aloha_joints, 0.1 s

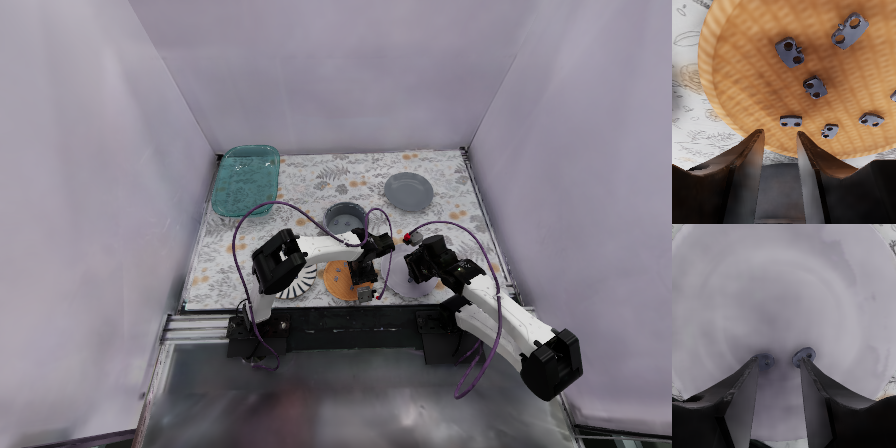R joints 27 41 22 -34 -3 -4, 163 -213 49, 49 31 -82, 53 -85 0, 33. L joints -66 113 80 -55 0 105, 190 -28 34, 1 -3 -100, -16 99 -3, 26. Camera -179 38 941, 51 1 -86, -2 -100 -2
[-1.150, 1.975, 1.402, -0.959, 0.000, 1.840, 0.29, 0.471, 0.722, 0.378, -0.600, -0.056, -0.068, 0.36]

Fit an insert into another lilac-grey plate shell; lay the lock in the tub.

[-1.150, 1.975, 1.402, -0.959, 0.000, 1.840, 0.29, 0.519, 0.743, 0.355, -0.559, -0.021, -0.012, 0.36]
